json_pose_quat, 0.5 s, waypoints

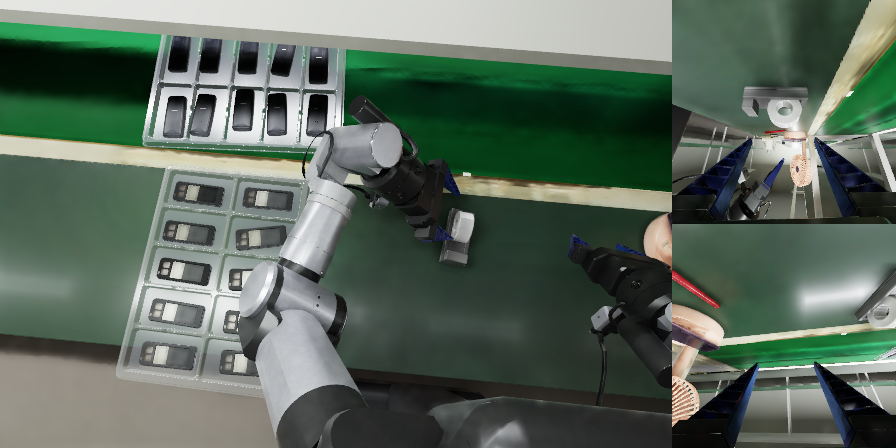R 332 -205 149, 57 -7 -82, 12 99 1, 81. L 377 45 105, -11 -67 -73, 99 -14 -2, 91. Camera 126 251 876, 26 2 -96, 9 -100 0
{"right": {"position": [0.332, -0.205, 0.149], "rotation": [0.300, 0.061, 0.952, -0.016], "gripper": 0.081}, "left": {"position": [0.377, 0.045, 0.105], "rotation": [0.233, 0.701, 0.612, -0.281], "gripper": 0.091}}

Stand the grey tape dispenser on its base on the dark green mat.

{"right": {"position": [0.331, -0.205, 0.149], "rotation": [0.295, 0.062, 0.953, -0.020], "gripper": 0.082}, "left": {"position": [0.378, 0.050, 0.126], "rotation": [0.237, 0.701, 0.614, -0.275], "gripper": 0.092}}
